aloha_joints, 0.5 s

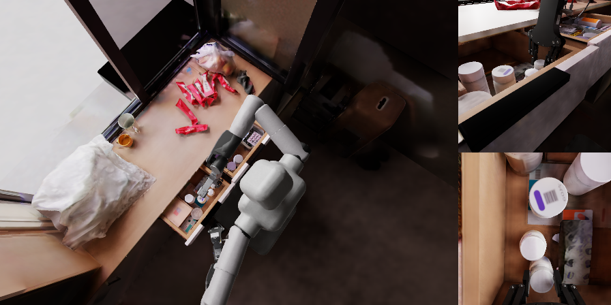R joints 100 12 -114 -109 96 50 -4, 266 88 108, -1 26 -97, 100 3 0, 31. L joints -55 108 146 -121 -20 -43 14, 133 241 75, 65 -59 -47, -67 -74 0, 0. Camera 62 206 1534, 17 -22 -96, -79 -61 0
[-0.962, 1.888, 2.550, -2.119, -0.356, -0.758, 0.249, 0.00, 1.741, 0.215, -1.991, -1.905, 1.674, 0.877, -0.062, 0.44]

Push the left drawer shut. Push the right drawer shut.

[-0.962, 1.888, 2.550, -2.119, -0.356, -0.758, 0.249, 0.00, 1.768, 0.202, -2.016, -1.903, 1.691, 0.849, -0.055, 0.60]
